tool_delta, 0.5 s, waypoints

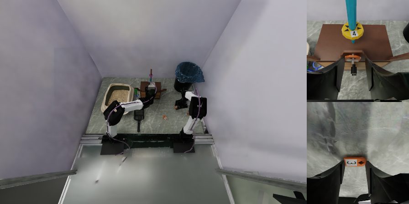R 293 940 491, 1 100 -1, 16 -1 -99, 46. L 9 773 581, 3 23 97, 100 -2 -2, 44. Camera 957, 4 86 50, 100 -4 0

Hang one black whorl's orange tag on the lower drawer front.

R443522447516532418489 L496497488501500500501
